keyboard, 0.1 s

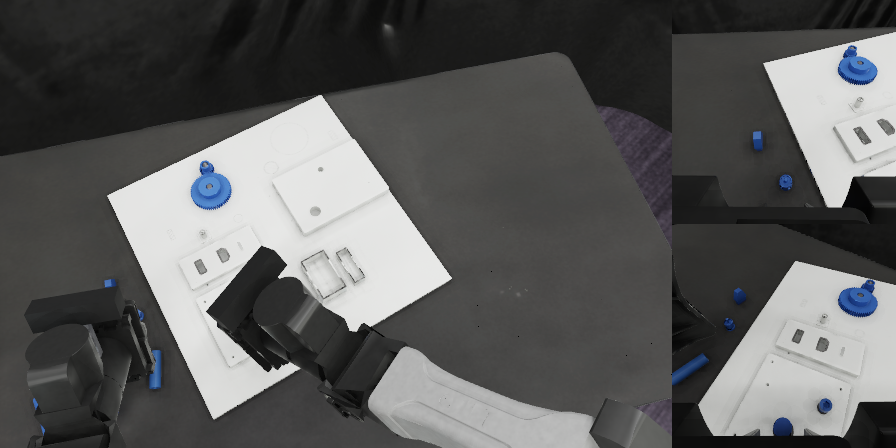R -98 724 188, -66 59 47, 58 1 81, 37. L -270 739 178, -14 58 80, 98 -1 18, 32. Camera 780, 1 91 42, 100 -1 0

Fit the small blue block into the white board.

R> d2 r11 w1 e1
